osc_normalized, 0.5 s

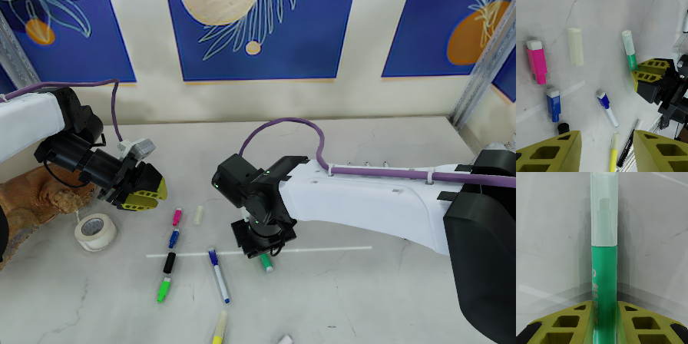R 349 23 15, 23 7 -97, 34 -94 1, 14. L 403 216 107, -10 -73 -67, -7 -67 74, 33. Camera 40 38 560, 68 -3 -73, -4 -100 0

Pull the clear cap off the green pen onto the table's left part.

[-0.022, -0.048, 0.274, 0.199, 0.021, -0.100, 1.00, 0.000, 0.000, 0.000, 0.000, 0.000, 0.000, 0.28]
